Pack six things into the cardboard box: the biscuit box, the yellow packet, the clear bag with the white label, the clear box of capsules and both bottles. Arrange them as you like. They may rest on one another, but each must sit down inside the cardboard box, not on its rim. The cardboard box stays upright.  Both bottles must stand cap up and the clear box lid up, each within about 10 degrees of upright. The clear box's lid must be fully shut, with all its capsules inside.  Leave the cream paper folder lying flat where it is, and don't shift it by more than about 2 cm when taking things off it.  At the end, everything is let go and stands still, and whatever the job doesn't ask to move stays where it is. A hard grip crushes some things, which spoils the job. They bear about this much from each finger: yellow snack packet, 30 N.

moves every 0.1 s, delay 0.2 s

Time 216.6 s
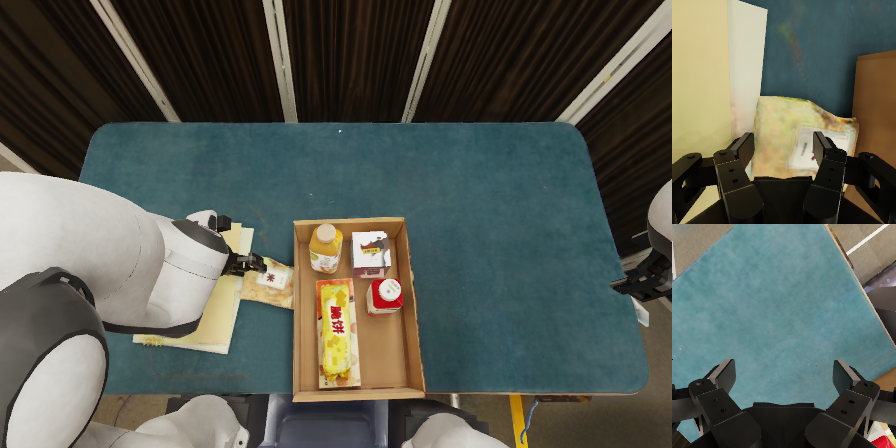C569 R616639287500600499441499419085e549550191 L451712301540591504591459505054e439555249

L512507503
L512500503499502498500
L511494503499501496500
L509487503499501493500
L509481503499501491500
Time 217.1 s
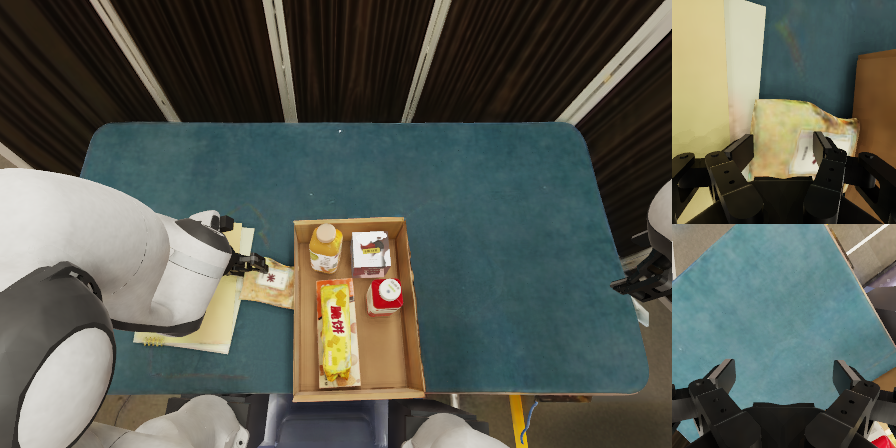C569 R616639287500600499441499419085e549550191 L452713302541591503591459505054e439555250

L509476503500501488500
L509472503500501486500
L510467503501501484500
L511465503502502483500
L512464502502502482500
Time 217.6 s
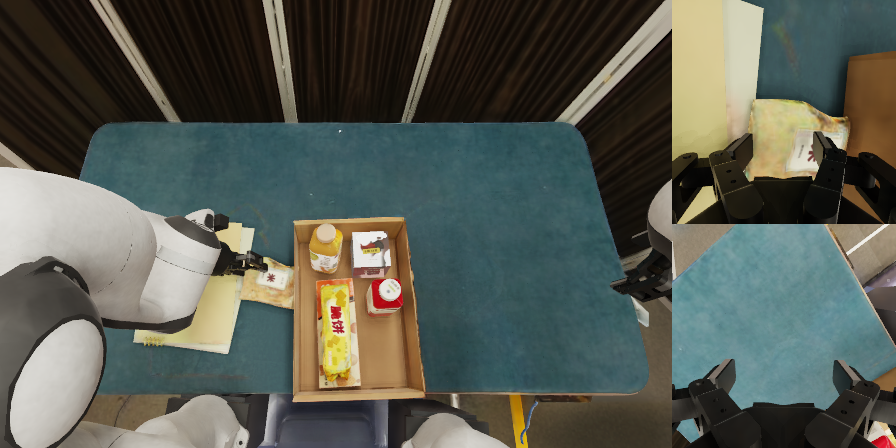C569 R616639287500600499441499419085e549550191 L452710302549587502587451506054e437555249

L514465501502502482500
L514467499501502482500
L512470498501503483500
L508477498501502485492
L505483498502501486492
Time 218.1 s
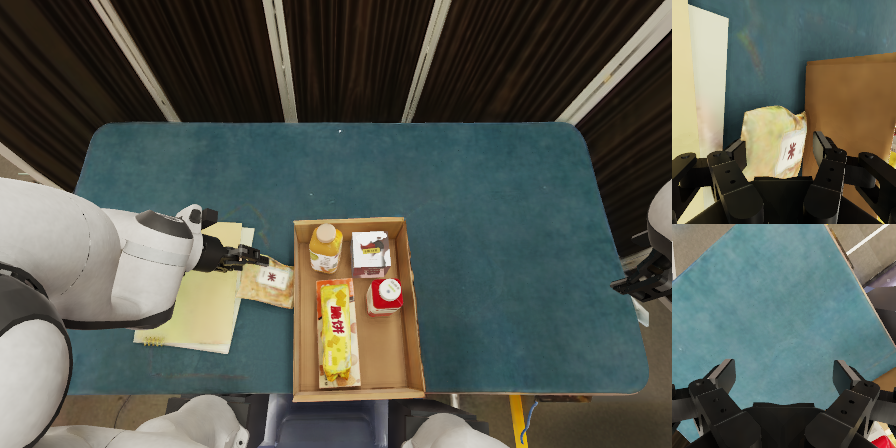C569 R616639287500600499441499419085e549550191 L457702303567574503574433505054e433553246

L502488498501501490493
L502494498501501493500
L503499500501500494500
L504502500500500494500
L504504500500500495500
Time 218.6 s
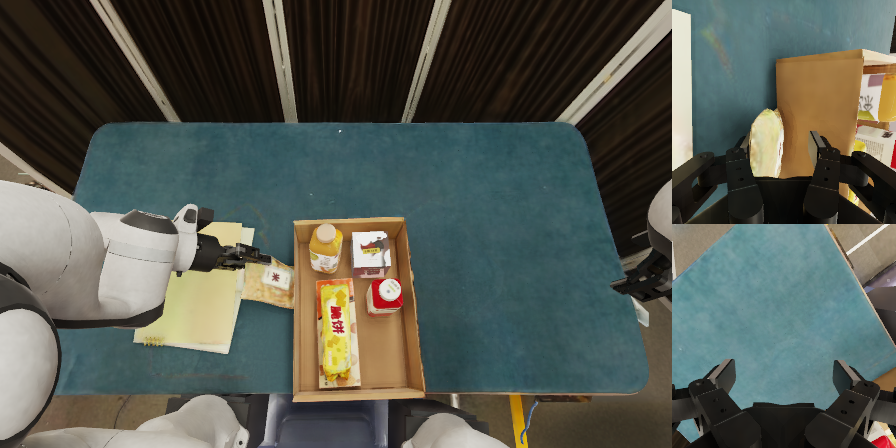C569 R616639287500600499441499419085e549550191 L460698303575565504565424503047e432553246

L502505500499500496500
L499504501
L498503501500500498460
L498501501500500498460
L497501501500500498460
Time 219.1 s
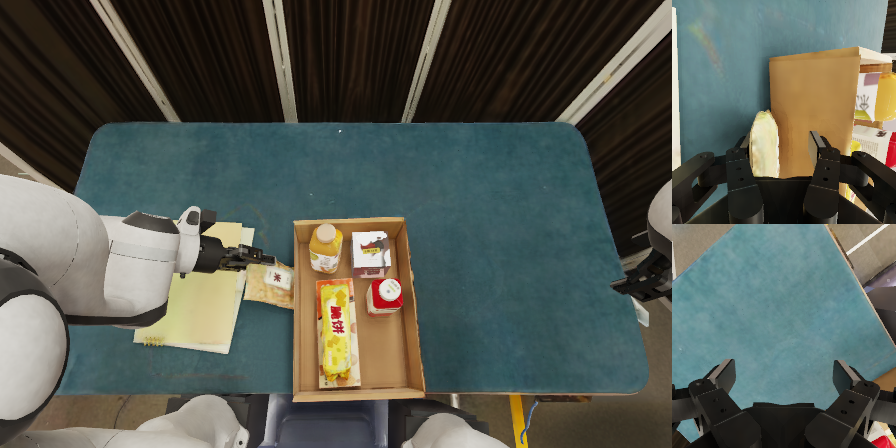C569 R616639287500600499441499419085e549550191 L462699302578563503563422503044e432554248

L497500501500500498471
L497500501500500499484
L499499501500500499487
L499499501500500499488
L500499500500500500488
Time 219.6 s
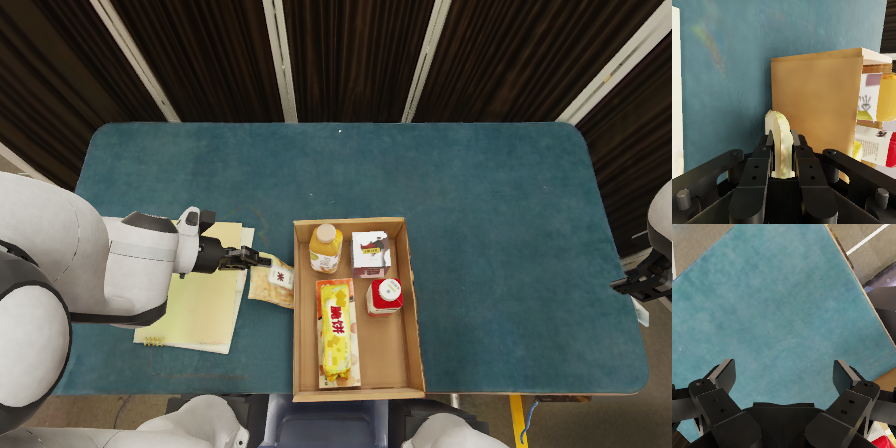C569 R616639287500600499441499419085e549550191 L461699303578562504562422503012e431555249

L500499500500500500488
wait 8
L497490499
L493482499
L489469499
L485457499
L484453499
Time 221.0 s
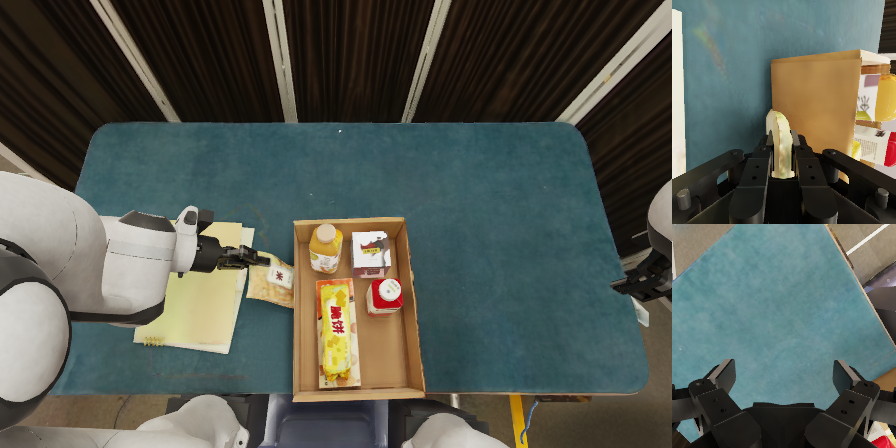C569 R616639287500600499441499419085e549550191 L460698303579561503561421503011e431554247

L484453498
L489466494
L494479491
L497490489
L498495489
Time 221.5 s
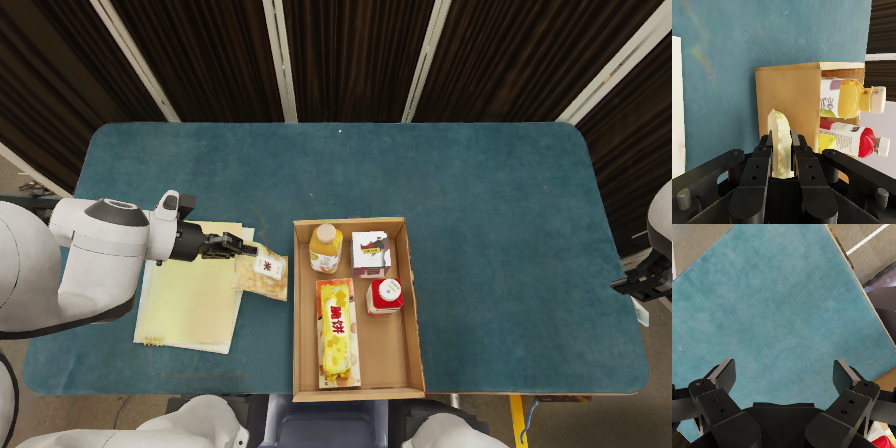C569 R616639287500600499441499419085e549550191 L456685305579561504561421502011e429551237

L498496490
L498496491
L498495493
L498495496
L498496498
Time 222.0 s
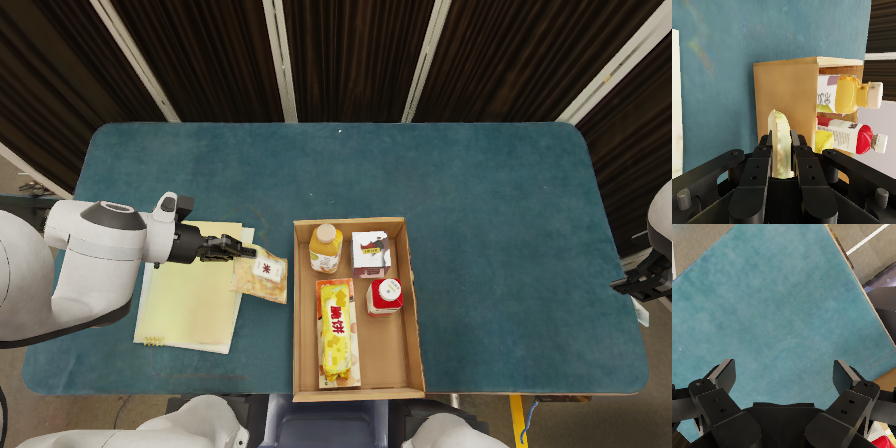C569 R616639287500600499441499419085e549550191 L456685303579561503561421503011e429550235

L499499499
L499501500
L499503501
L500503501
L500503501
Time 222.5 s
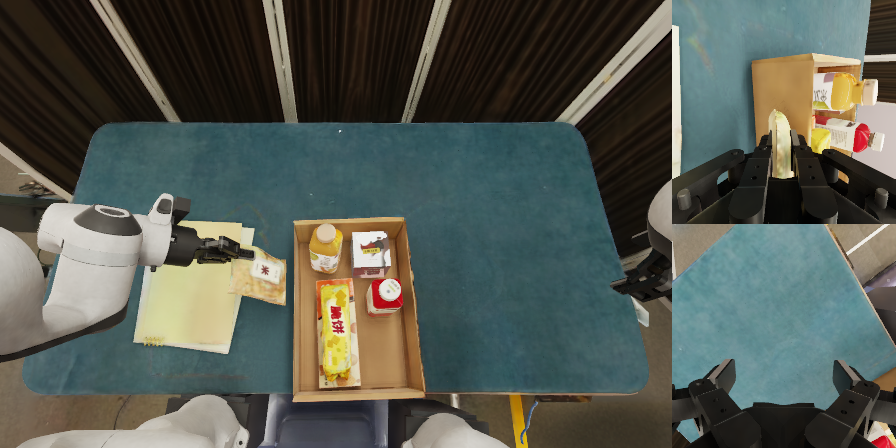C569 R616639287500600499441499419085e549550191 L455683302579562504562421503011e429549231

L500502501
L501502501
L501502501
L501502501
L501502501
L500502501
L500502501
L500502501
L500502501
L500502501
L500502501
L500489501500500503490
L501476501499500507490
L505456499500500512490
L510436497502500516490
L520423491504499518490
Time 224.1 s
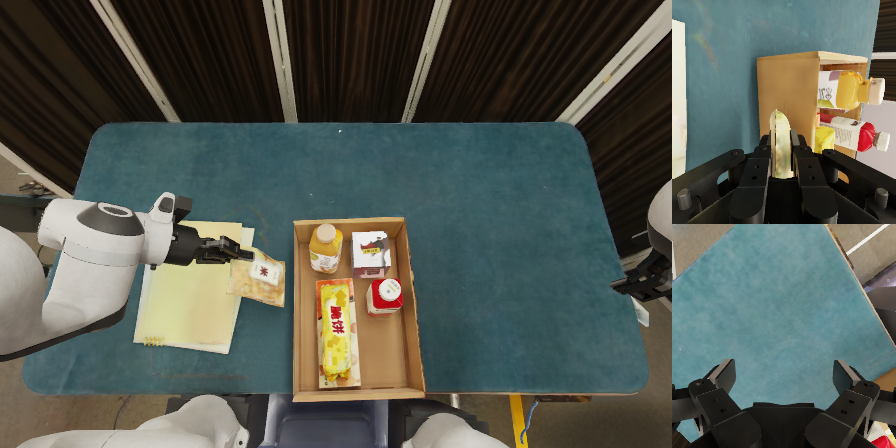C569 R616639287500600499441499419085e549550191 L455682302575567500567426505011e430549225

L528420483505498519490
L538430473505498519490
L544442466505498519490
L544460465504499517490
L542474467503499516490
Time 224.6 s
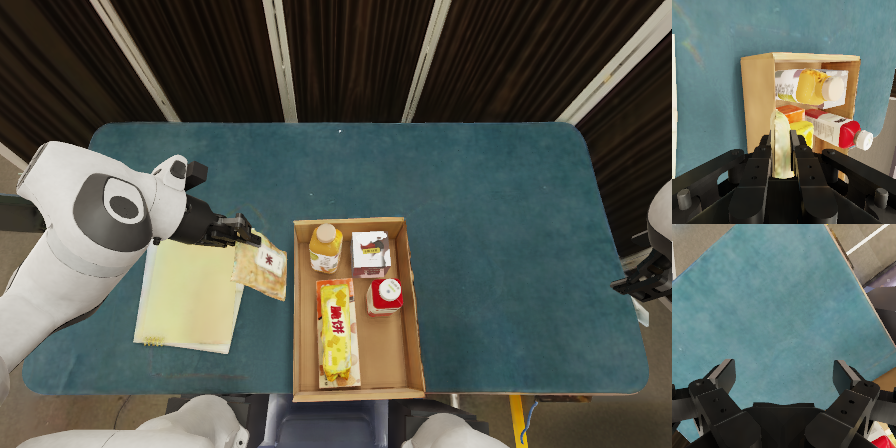C569 R616639287500600499441499419085e549550191 L466657301556583500583445505011e434550197

L536483470501499514490
L534490472501500513490
L534492473500500513490
L535492474501500513490
L536492473501500513490
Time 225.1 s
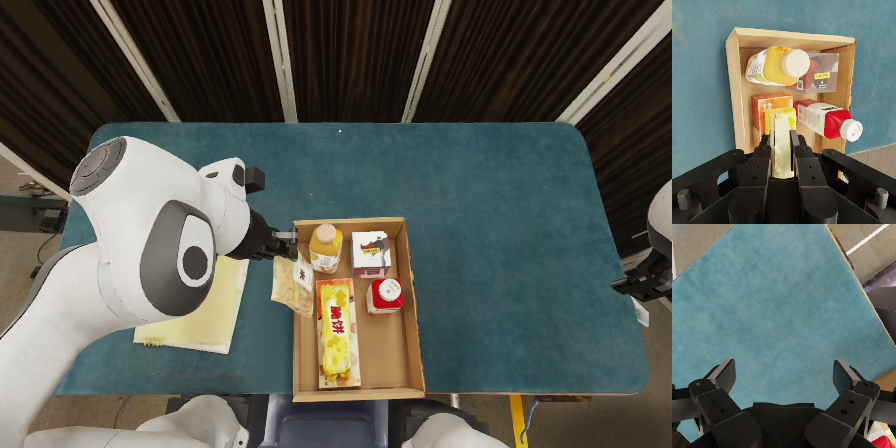C569 R616639287500600499441499419085e549550191 L483650291538593501592462504011e437557179

L536492472501500513490
L533493471501499513490e509513480
L531494469501499513490e509513480
L529495468501499513490
L527495468501499514490
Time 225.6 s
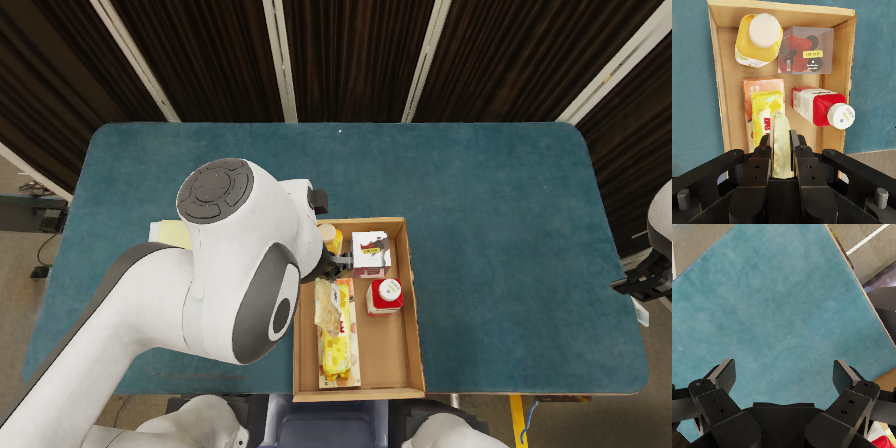C569 R616639287500600499441499419085e549550191 L499650282522598500598478504011e440559175

L526496468501499514490
L527497467501500514490
L526498468500500514490
L528502469500499514490
L529505471499499514490
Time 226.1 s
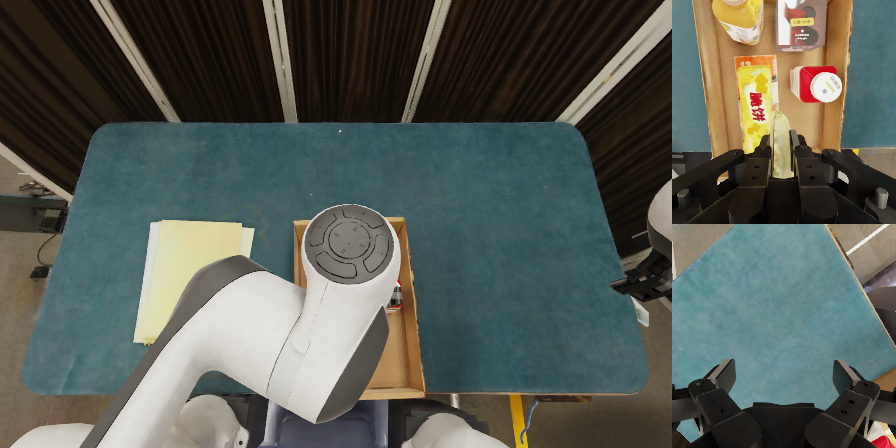C569 R616639287500600499441499419085e549550191 L512650269504600501600496504011e443561173

L528507476498499513490
L525513482497499512490
L522518488496499511490
L514530494495499508490
L507539498495499505490
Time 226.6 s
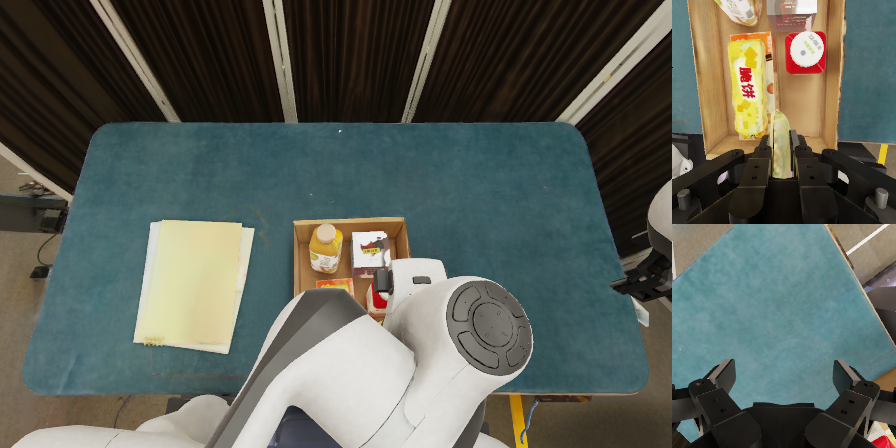C569 R616639287500600499441499419085e549550191 L523654259488599504599512504011e449561174

L502532502496499502490
L499536504497499501490
L497540504
L496543503
L494547502
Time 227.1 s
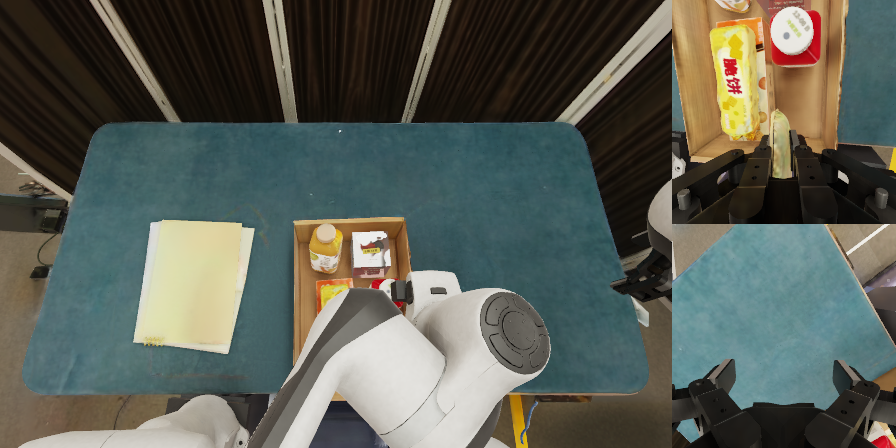C569 R616639287500600499441499419085e549550191 L526666258484599502599516503011e455559181

L493551496497498501490
L492553490495498501490
L491548483494497501490
L490544477493497502490e509494524
L489540472492497502490
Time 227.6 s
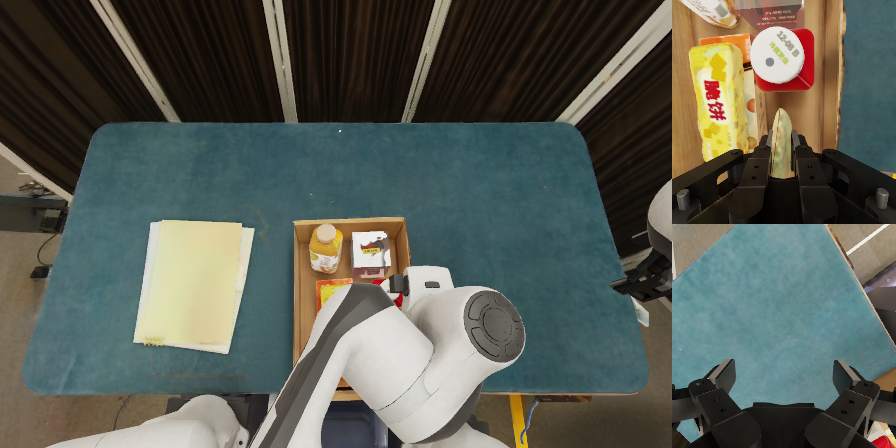C569 R616639287500600499441499419085e549550191 L527677265486599507599514503012e461558187

L489537470492497502490
L489534468492497502490
L489532467491497502490
L488531466491497502490
L489531465491497502490
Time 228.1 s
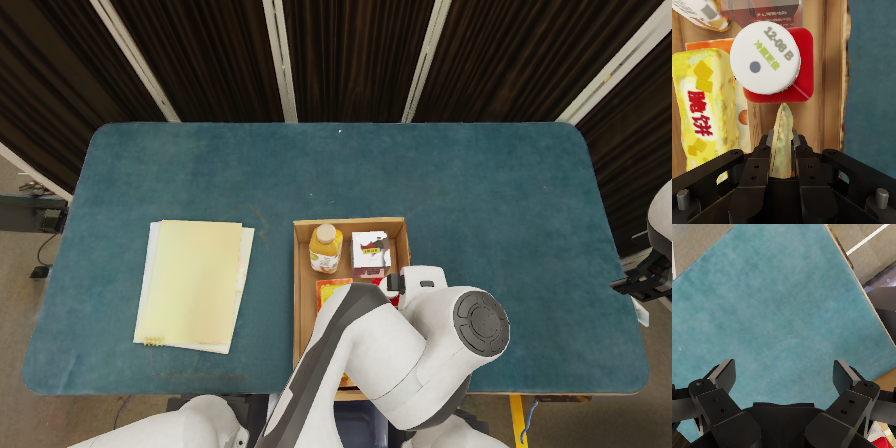C569 R616639287500600499441499419085e549550191 L527683267485599509599514503012e465558191

L489530465491496501490
L489527465491496501490
L490522467491496501490
L490519467491496500490
L491517468491496500490
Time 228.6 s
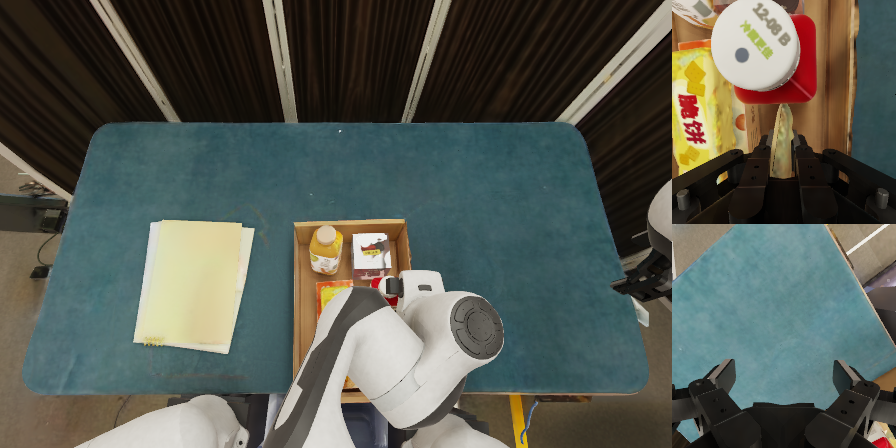C569 R616639287500600499441499419085e549550191 L527687267484598508599516502012e467559192

L491517468491496500490
L491517468491496500490
L491516469491496500490
L491516469491496500523
L491516470491496501523
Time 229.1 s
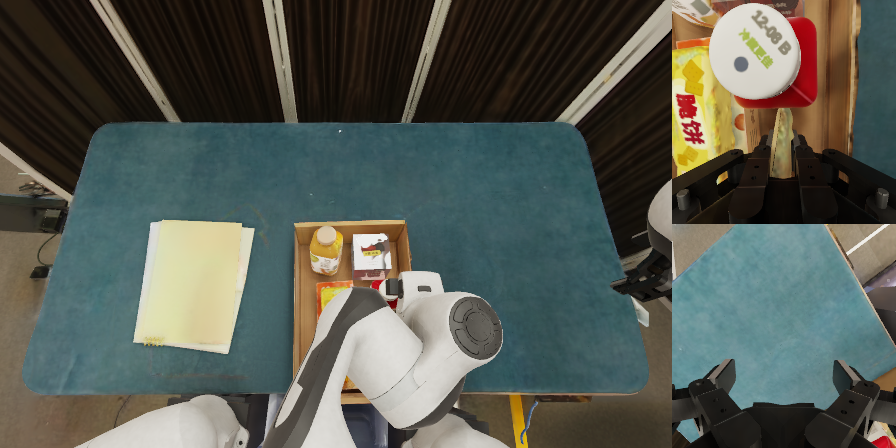C569 R616639287500600499441499419085e549550191 L527688266484598508599516502012e467559193

L491516470492496501523
L490514473492496501513
L488514475492497501500
L487515475492497501500
L487515476492497501500
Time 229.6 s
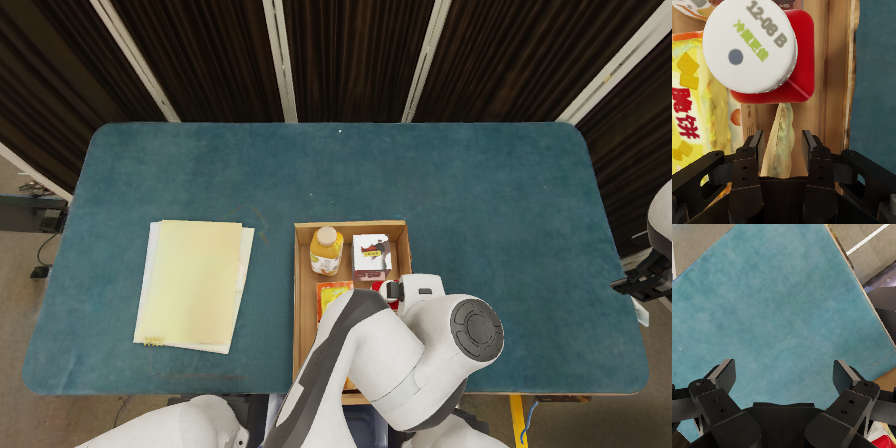C569 R616639287500600499441499419085e549550191 L528688265485599507599515503035e467558194

L486515476493497502500
L486515476493497502500
L486515476493498502500
L486515476493498502500
L486515476493498502500
L486515476493498502500
L486515476493498502500
L486515476493498502500
L486515476493498502500
L486515476493498502500
L486515476493498502500
L486515476493498502500
L486515476493498502500
L486515476493502502500
L486515476493507502500
L486515476493511502495
L485515477493514503495
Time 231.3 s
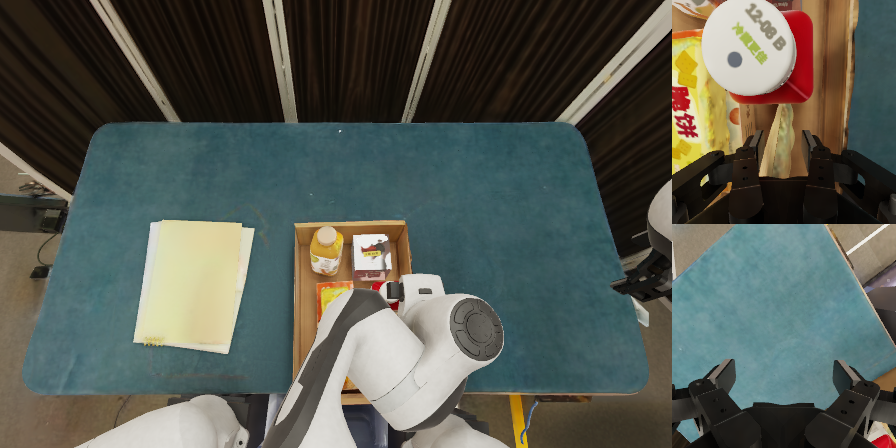C569 R616639287500600499441499419085e549550191 L528688264486599507599514502035e467558194

L483515477493511503466
L482515478494507503470
L481515478494504503472
L481515478494503503485
L480515478494502503487
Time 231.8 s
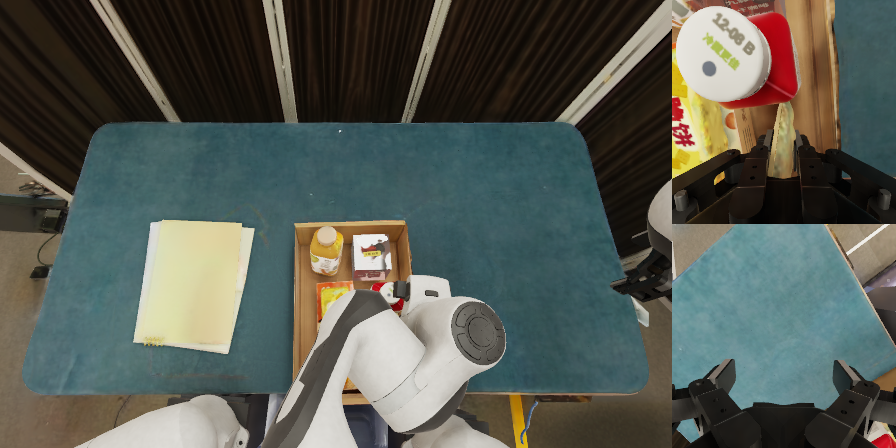C569 R616639287500600499441499419085e549550191 L530688264487599507599514492013e466558195

L480515478494502503487
L480515478494502503487
L480515478494502503490
L480516478494501504490
L479516478494501504490
L479516478494501504490
L480509479494501504490
L480502479494501504490
L481495479494501504490
L482490481494500503490
L484487485494500503490
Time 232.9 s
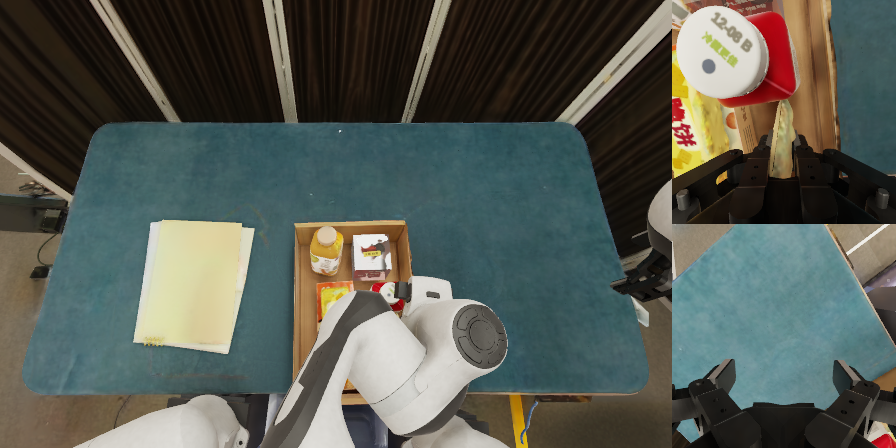C569 R616639287500600499441499419085e549550191 L529686263486599507598514490012e465557194

L486486489495500503490
L487484493496500502490
L489482497497500502490
L490486500
L491491502
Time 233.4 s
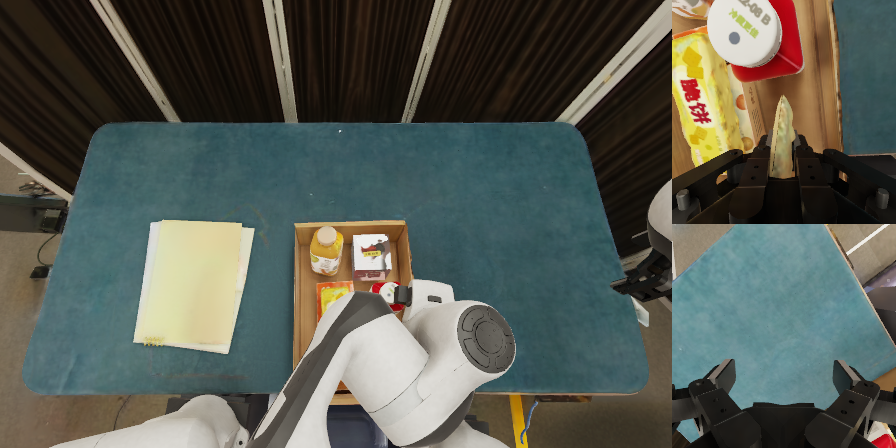C569 R616639287500600499441499419085e549550191 L528680259486599503598514489012e460556192

L491495503
L491497503
L491497503
L491497503
L492497504
